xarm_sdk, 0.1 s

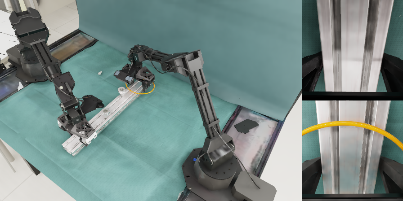R 199 5 14, 0 -1 -100, -5 100 -1, 63. L -168 6 13, 0 3 -100, 4 -100 -3, 63. Camera -460 -528 815, 56 39 -73, 58 -81 1
right.set_servo_cartesian([198.9, 4.6, 14.1, -179.5, 0.2, -177.2])
right.set_gripper_position(844)
left.set_servo_cartesian([-167.5, 6.4, 13.4, -178.4, -0.1, 2.1])
left.set_gripper_position(845)

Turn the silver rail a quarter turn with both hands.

right.set_servo_cartesian([202.5, 4.8, 36.1, -181.1, 0.9, -178.1])
right.set_gripper_position(850)
left.set_servo_cartesian([-167.7, 6.8, 35.3, -180.1, 0.6, 2.0])
left.set_gripper_position(850)
